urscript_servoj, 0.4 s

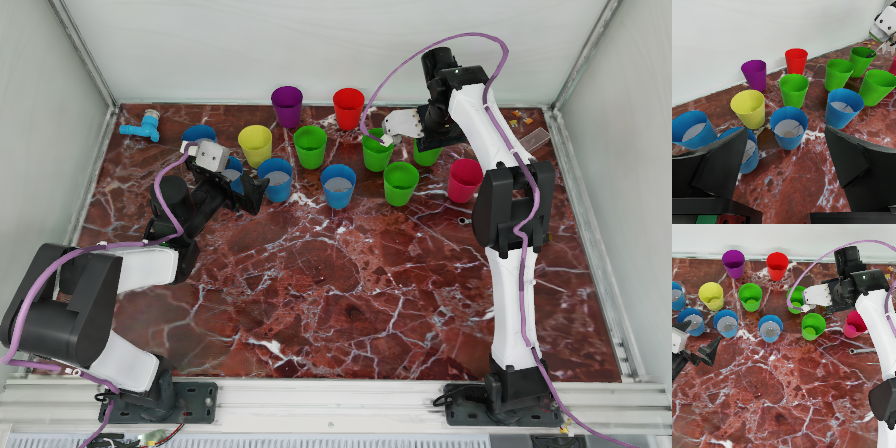R joints 12 135 130 -64 6 -92, 544 -249 133, 37 -4 -93, -91 -23 -35, 42. L joints -12 87 29 56 17 0, 402 170 174, 87 -49 -4, -49 -87 1, 90. Camera -170 -6 923, 52 0 -86, 1 -100 1
servoj([0.2054, 2.3548, 2.2702, -1.1114, 0.1070, -1.6127]) # right
rq_move(137) # right
servoj([-0.2126, 1.5191, 0.5041, 0.9791, 0.3042, 0.0073]) # left
rq_move(0) # left

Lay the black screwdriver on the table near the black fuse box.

servoj([0.2016, 2.4120, 2.3140, -1.1182, 0.1062, -1.6072]) # right
rq_move(136) # right
